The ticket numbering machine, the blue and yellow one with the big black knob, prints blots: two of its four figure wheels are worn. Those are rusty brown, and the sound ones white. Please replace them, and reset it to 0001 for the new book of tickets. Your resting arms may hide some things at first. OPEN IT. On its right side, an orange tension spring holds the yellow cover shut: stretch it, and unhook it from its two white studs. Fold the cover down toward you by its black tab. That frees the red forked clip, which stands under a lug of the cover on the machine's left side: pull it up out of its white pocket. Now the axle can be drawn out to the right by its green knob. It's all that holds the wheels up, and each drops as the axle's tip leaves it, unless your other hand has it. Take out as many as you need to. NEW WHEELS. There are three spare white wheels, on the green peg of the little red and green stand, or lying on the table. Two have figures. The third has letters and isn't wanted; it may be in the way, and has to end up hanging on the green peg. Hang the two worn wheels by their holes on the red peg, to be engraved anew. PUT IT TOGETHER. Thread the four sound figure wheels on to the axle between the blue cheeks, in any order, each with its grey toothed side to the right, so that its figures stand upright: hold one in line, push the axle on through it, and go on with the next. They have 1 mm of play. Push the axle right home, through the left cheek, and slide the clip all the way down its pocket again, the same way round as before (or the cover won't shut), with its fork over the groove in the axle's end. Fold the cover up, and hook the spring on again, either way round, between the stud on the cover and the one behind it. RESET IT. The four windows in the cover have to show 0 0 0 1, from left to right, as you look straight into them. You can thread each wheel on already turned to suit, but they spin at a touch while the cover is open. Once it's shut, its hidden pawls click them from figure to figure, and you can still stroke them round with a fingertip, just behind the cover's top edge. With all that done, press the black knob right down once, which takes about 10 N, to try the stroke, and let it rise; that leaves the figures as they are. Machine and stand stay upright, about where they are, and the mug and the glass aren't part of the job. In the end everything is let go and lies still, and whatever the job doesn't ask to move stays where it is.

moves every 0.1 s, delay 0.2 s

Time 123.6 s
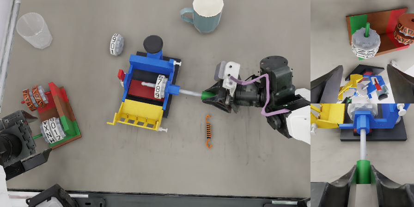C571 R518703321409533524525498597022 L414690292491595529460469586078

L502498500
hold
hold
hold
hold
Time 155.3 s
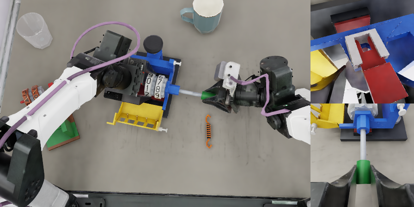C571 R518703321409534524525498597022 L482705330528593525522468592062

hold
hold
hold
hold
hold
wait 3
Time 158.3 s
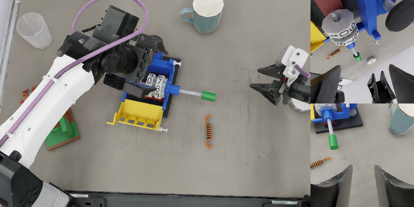C571 R551682327422528555554487583039 L490680331532590531539458582086

R534466496503513502500 L522488511513515506500
R534467494503514502500 L523488512514515506500
R533469492503514502500 L523489512514515505500
R533469489503515502500 L524489512514515505500
R533468487503515501500 L525488514515515505500
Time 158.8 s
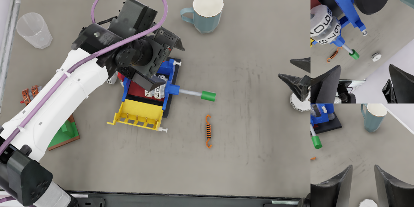C571 R565670326434523572569480570039 L498676332533587535555451568086

R531470487502515501500 L526487514515515504500
R530470484502516501500 L528488513516515504500
R530472481502516502500 L529488513517515505500
R527477481501516502500 L527489513517514504500
R526476479502517501500 L530489513518515504500
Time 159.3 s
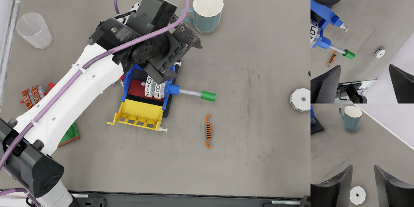C571 R578659321450517585580473553039 L507673334537584540569447549086

R524475476503517501500 L531489513518515504500
R521479479502515501500 L528489514517513503500
R521478476503517501500 L532489513518514503500
R519477473503518501500 L534490512520515504500
R515484478501515502500 L530490512518512503500
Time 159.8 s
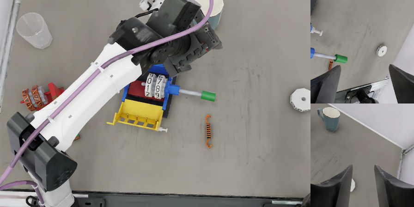C571 R587648312469511594588466533039 L517672336541580545578444527086

R514482474502517501500 L535491511519514503500
R512482472503518501500 L537492510521515503500
R510487477502515502500 L543492511524516503500
R505491486501510502500 L548494508526518503500
R500498496498503504500 L550495507527518503500
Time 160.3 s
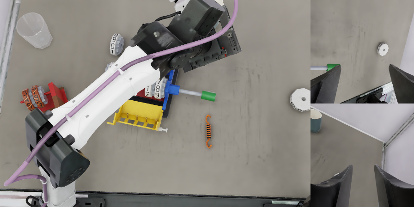C571 R592640301492504600591460509039 L529672336546574550584446502086

R500503499497501505500 L550495507527518503500
R501501499498501504500 L550496507528517502500
R501500500498501504500 L551497505529516501500
R501499500499501503500 L538493506523511499500
L538496503523510500500
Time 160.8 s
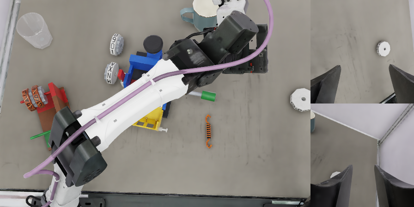C571 R592640300493505600592461508039 L545677333555564554584455468086

R502501501 L538503502523511501500
R502501501 L531505503519508501500
L534512497519509501500
L536514494520509501500
L531511496519507500500
